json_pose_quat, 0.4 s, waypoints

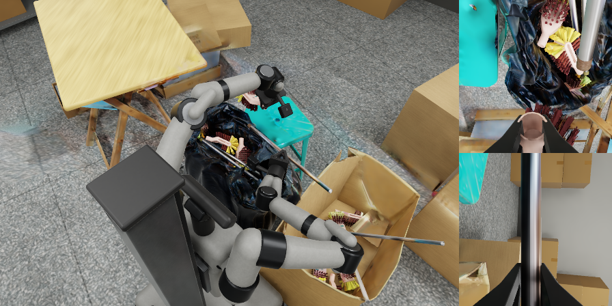R 422 71 717, 89 43 -15, 13 6 99, 14. L 497 242 787, -1 27 -96, -99 15 5, 13. Camera -227 -322 1695, 42 43 -80, 72 -69 0
{"right": {"position": [0.422, 0.071, 0.717], "rotation": [0.347, 0.406, 0.639, 0.554], "gripper": 0.014}, "left": {"position": [0.497, 0.242, 0.787], "rotation": [0.087, -0.642, 0.754, 0.106], "gripper": 0.013}}

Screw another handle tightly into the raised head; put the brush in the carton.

{"right": {"position": [0.442, 0.028, 0.750], "rotation": [0.451, 0.322, 0.573, 0.604], "gripper": 0.000}, "left": {"gripper": 0.009}}
